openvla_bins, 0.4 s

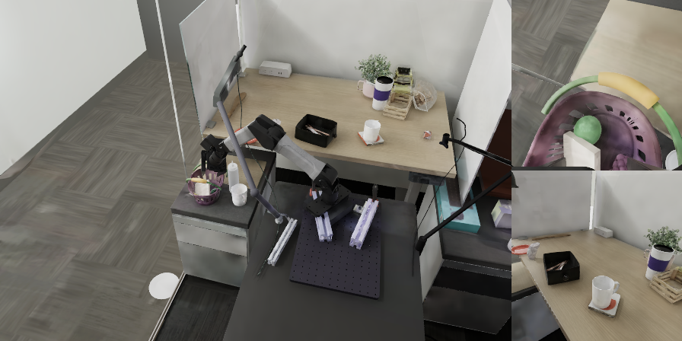R -217 20 1884, -34 30 89, 94 7 34, 68. Camera 1354, -1 -76 -66

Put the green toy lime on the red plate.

127 134 131 128 128 128 234
